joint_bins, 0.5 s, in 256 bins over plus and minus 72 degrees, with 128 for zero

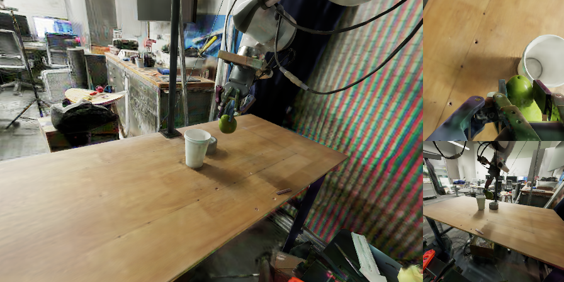R joints -17 19 4 -97 23 101 45, 593 -43 187, -14 44 -89, 91 40 6, 33. Camera 130 395 411, 69 -58 -45, -60 -79 11

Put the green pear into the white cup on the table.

120 151 136 152 153 103 142 0
